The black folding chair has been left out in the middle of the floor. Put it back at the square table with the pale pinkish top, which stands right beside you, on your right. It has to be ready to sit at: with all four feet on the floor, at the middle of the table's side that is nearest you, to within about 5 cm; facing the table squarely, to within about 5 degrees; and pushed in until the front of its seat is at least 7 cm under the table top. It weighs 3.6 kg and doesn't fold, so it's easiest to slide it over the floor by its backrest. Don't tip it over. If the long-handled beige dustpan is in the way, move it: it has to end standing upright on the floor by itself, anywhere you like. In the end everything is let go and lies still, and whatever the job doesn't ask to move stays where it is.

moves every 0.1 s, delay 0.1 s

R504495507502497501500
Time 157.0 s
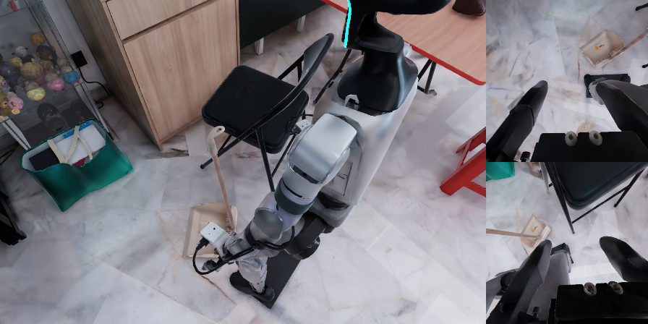C556 R547736414469588537583505556069e569652385 L477733319460591513560515579070e513649315

R509491513505493501500
R513479524509486501500
R516469531512481501500
R516462534512478500500
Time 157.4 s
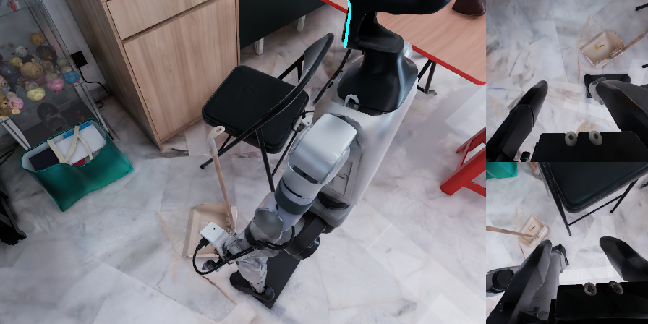C556 R554732418466586539578502563069e576652383 L477733319460591513560515579070e513649315

R514460533511478499500
R514459532510478498500
R517459531510478496500
R518458531510479495500
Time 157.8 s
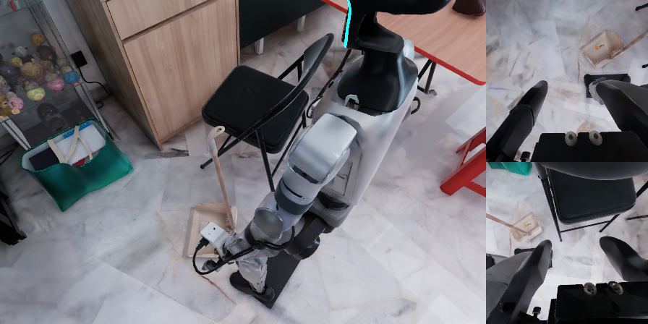C556 R562717430457581539555489583069e592646384 L477733319460591513560515579070e513649315

R518458529509480494500
R518456530509480493500
R518455531510480492500
R516454531510481492500
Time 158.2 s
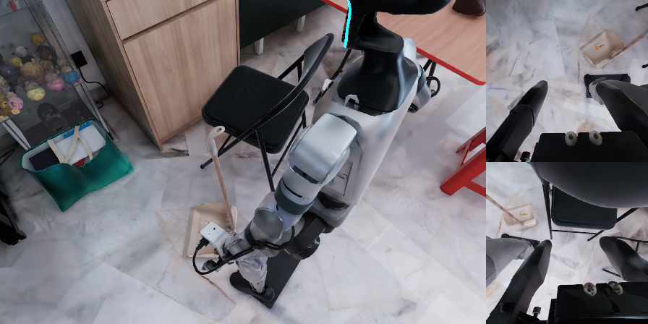C556 R569704440455582535530477593069e601638390 L477733319460591513560515579070e513649315

R514453531510481491500
R512453532509481490500
R510453532509481489500
R506455531510481489500
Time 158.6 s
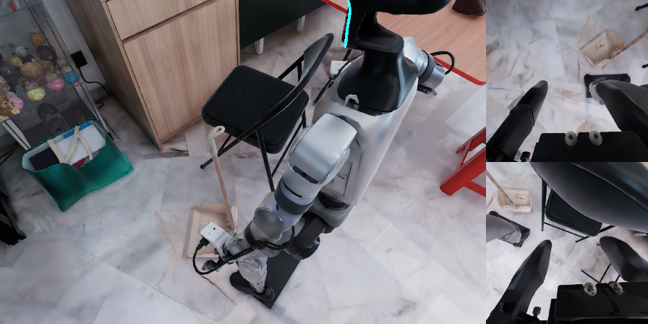C556 R574689449457585531503467594069e605629397 L477733319460591513560515579070e513649315

R502457530510481488500
R495462529510481487500
R492466529510481486500
R486473527509481486500
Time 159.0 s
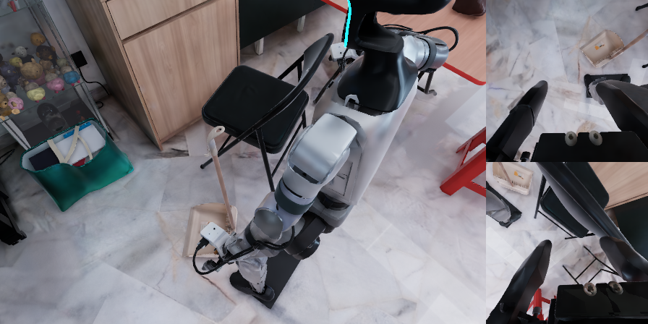C556 R573677458463588530474459588069e604621405 L477733319460591513560515579070e513649315

R483480524509481485500
R483488519508484487500
R485493515507486488500
R488495512506490491500
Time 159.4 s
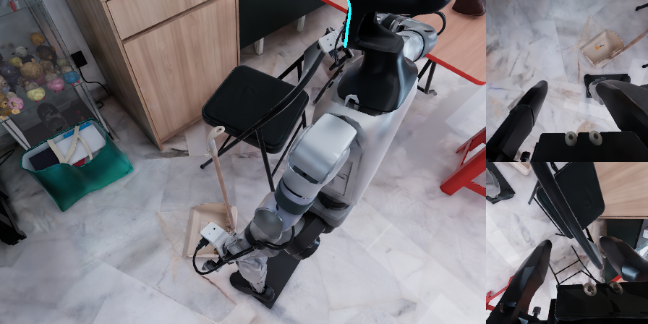C556 R566673464469590529452458577069e599618411 L477733319460591513560515579070e513649315

R492494511506492492500
R498493509504496495500
R500492508504498498500
R500491507503500500500
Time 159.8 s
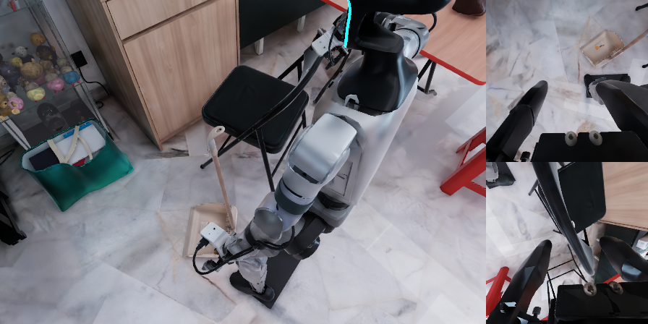C556 R563674465473592529441461571069e596618414 L477733319460591513560515579070e513649315

R500490508503501501500
R499490508503501501500
R498490508503501501500
R498491507503501501500
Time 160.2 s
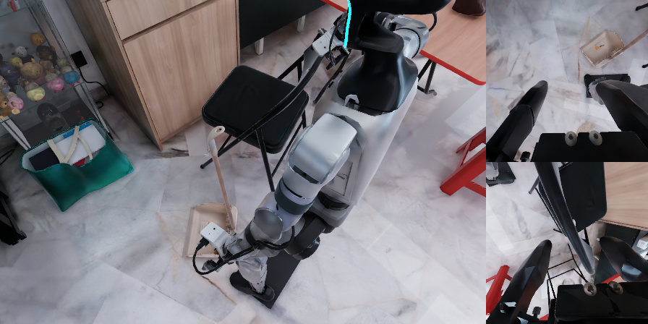C556 R563673466474592530441460570069e596618414 L477733319460591513560515579070e513649315

R499494505
R500497502
R500499501
hold
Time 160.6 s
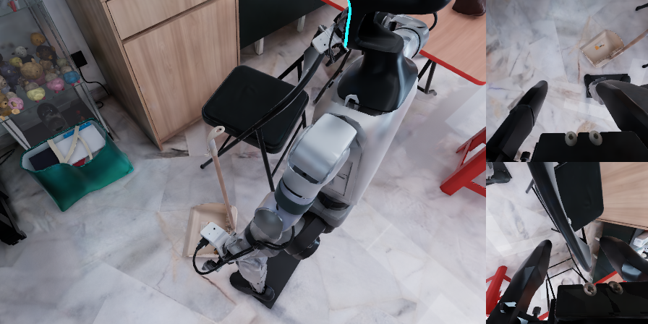C556 R563672467473591531442459570069e596618414 L477733319460591513560515579070e513649315

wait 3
R499506501
R498512502
R498517502
R499520501
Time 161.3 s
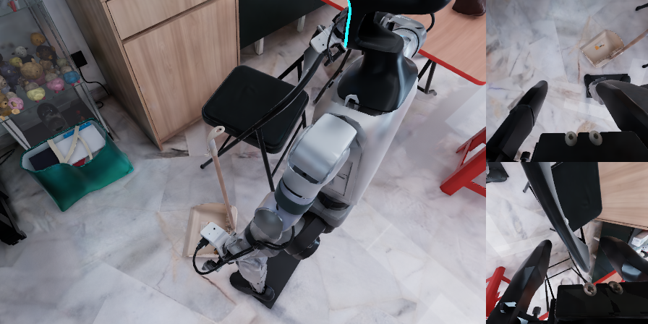C556 R561674468473591533442458570069e594619415 L477733319460591513560515579070e513649315

R499520501
R500515499
R500515499499499499486
R498517500499499500486
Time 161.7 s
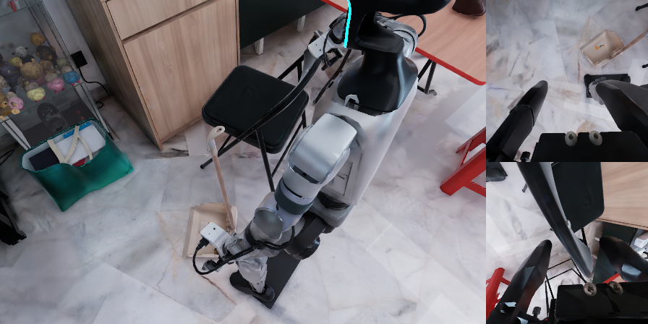C556 R561678469473591533442458570066e591622416 L477733319460591513560515579070e513649315

R497519500499499500493
R499520500
R499521499
R500516498
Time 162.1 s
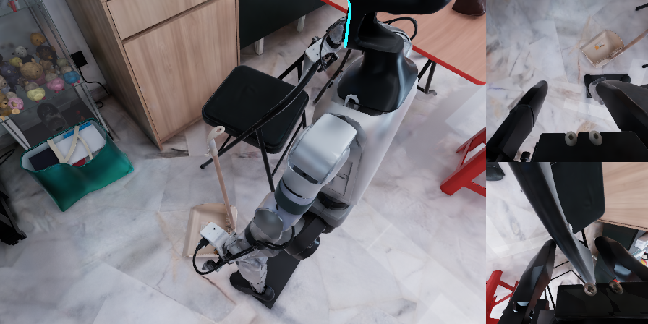C556 R559683471472590533442457569056e588625417 L477733319460591513560515579070e513649315

R502510497498500499460
R500505497498499500460
R498504497499499500460
R496502498500500501470
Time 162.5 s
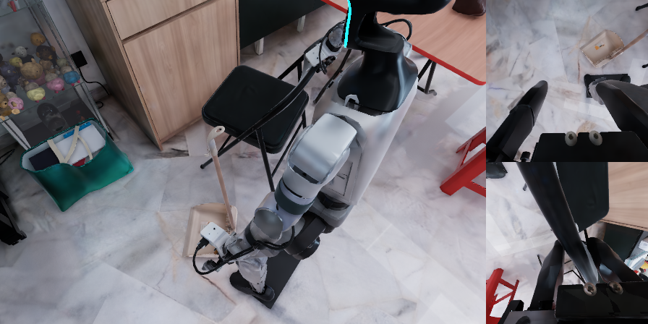C556 R561686470474591532441459569031e585626417 L477733319460591513560515579070e513649315

R495502498500500501470
R496502498499500501470
R496502498497505504490
R495502498494510506490
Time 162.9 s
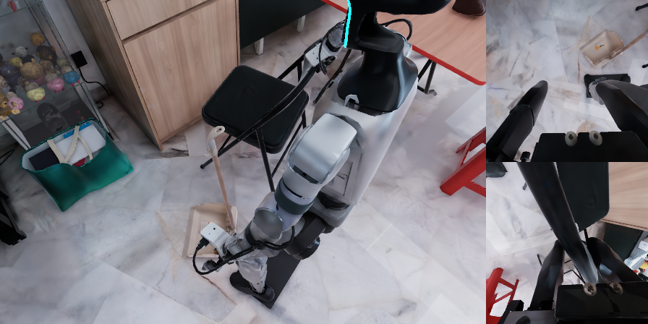C556 R561686470475591532440459569031e585626417 L477733319460591513560515579070e513649315

R495502498492515508490
R496502498491518508490
R499501499491520508469
R501501500491521507467
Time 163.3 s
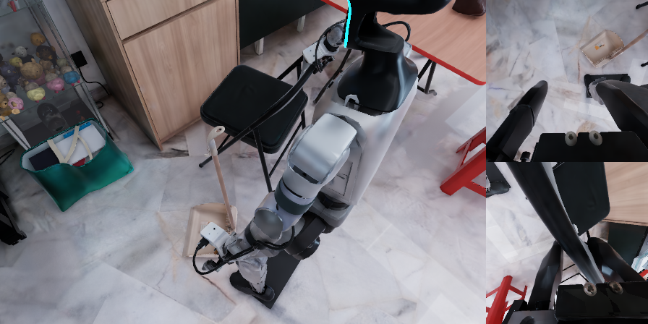C556 R558686469471592528451461578035e584627417 L477733319460591513560515579070e513649315

R502501501491521507466
R505501502490522507464
R507501502493519505463
R509502502495514503461
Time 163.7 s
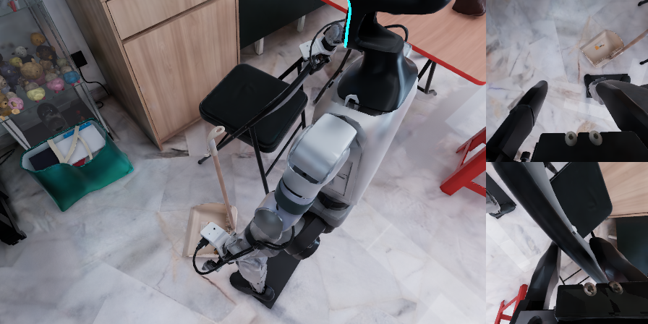C556 R555686468468591525466464587040e583628417 L477733319460591513560515579070e513649315

R510502502497512502460
R509502502497511502460
R508502501497511503490
R507502500496511503490
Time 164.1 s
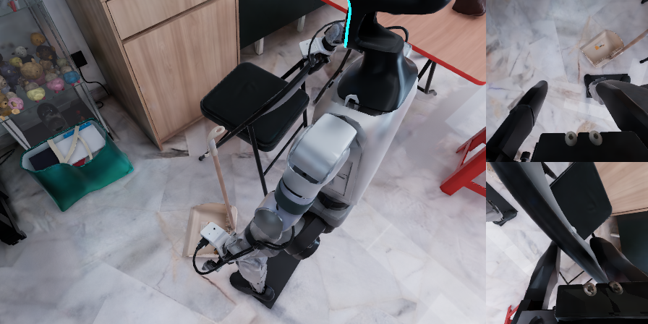C556 R555686468466591525472465589041e584629416 L477733319460591513560515579070e513649315

R505502500496512504490
R504503499496513505490
R502503499496514507490
R501503499496515507490
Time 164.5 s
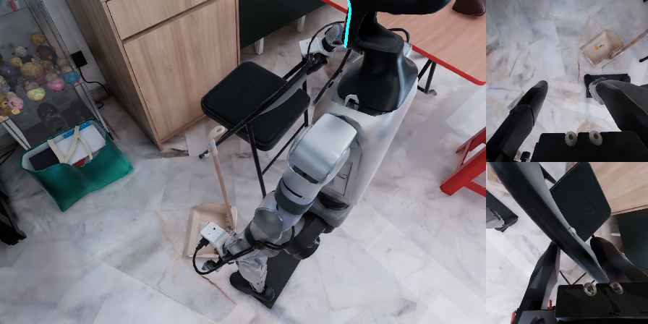C556 R554686468463589526478464591042e584630416 L477733319460591513560515579070e513649315

R500503498496516508490
R499503498496517508490
R498503498496518508490
R497503498496518509490
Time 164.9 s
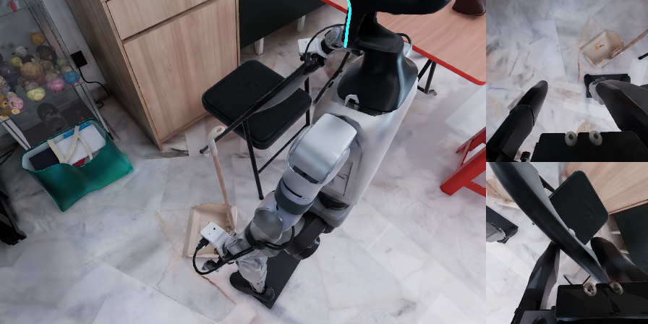C556 R550685467458585530492463593044e586632413 L477733319460591513560515579070e513649315

R496503499496519509490
R496503500496520509490
R495504500497521509490
R494504499497520508490
